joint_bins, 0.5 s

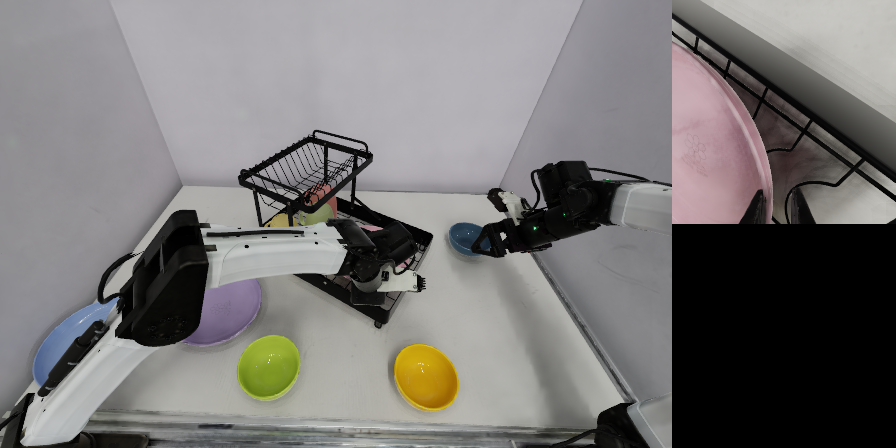R joints 1 88 62 -36 -17 -10, 370 -340 138, 44 30 -84, -33 93 15, 90. L joints -62 141 121 -46 -18 37, 316 -76 57, 45 -18 -87, -88 6 -47, 17. Camera -90 4 591, 76 0 -66, 2 -100 1

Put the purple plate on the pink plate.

128 128 128 128 128 128 237 139 64 62 137 140 157 58
